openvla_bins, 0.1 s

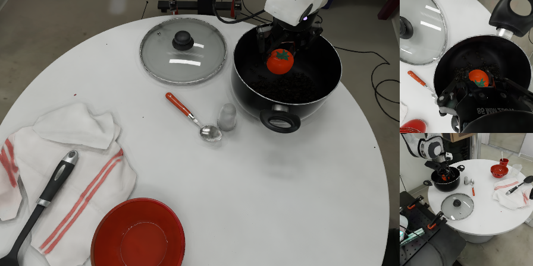R 187 -178 612, 0 42 91, 100 -8 4, 53. Camera 549, 0 -45 -89

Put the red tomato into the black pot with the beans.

128 131 133 128 129 127 38
